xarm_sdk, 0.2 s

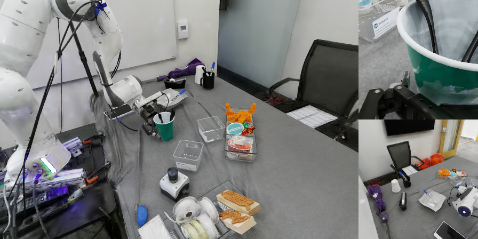R 485 -34 32, 34 -83 -45, -93 -37 -2, 84. Camera 257 -727 611, 32 76 -57, 90 -44 -7
arm.set_servo_cartesian([484.8, -33.8, 32.1, -178.0, -63.2, -70.1])
arm.set_gripper_position(850)

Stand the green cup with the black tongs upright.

arm.set_servo_cartesian([476.1, -11.8, 46.1, -178.3, -63.3, -70.0])
arm.set_gripper_position(847)
